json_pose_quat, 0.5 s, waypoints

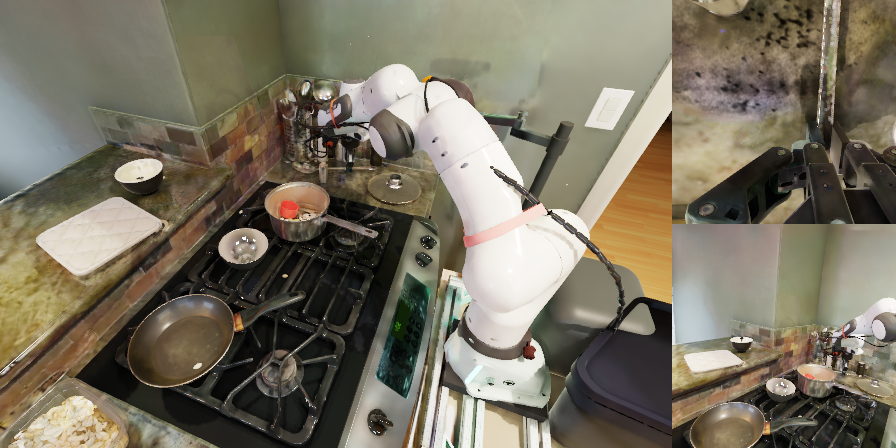R 524 -578 17, 6 -10 -99, 37 -92 12, 12. Camera 156 477 699, 28 -70 -66, -93 -37 0
{"arm": {"position": [0.524, -0.578, 0.017], "rotation": [0.055, 0.980, 0.190, 0.021], "gripper": 0.012}}

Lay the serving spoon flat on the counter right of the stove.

{"arm": {"position": [0.521, -0.576, 0.018], "rotation": [0.054, 0.980, 0.190, 0.020], "gripper": 0.000}}
